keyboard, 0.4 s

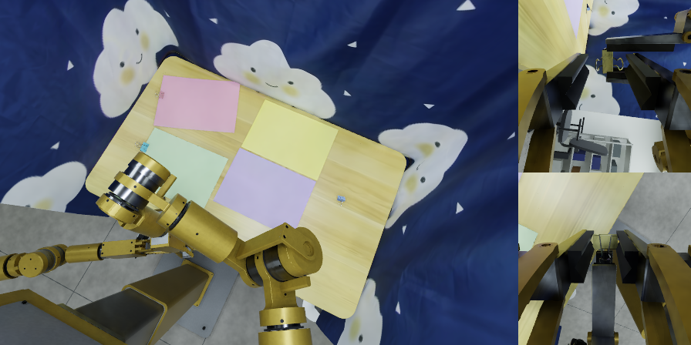R -180 784 -14, 11 98 -16, 10 -17 -98, 23. L -209 797 -18, 100 0 9, -2 -99 15, 37. Camera 893, 1 97 24, 100 -1 0

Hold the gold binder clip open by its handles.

R> x5 L> x22
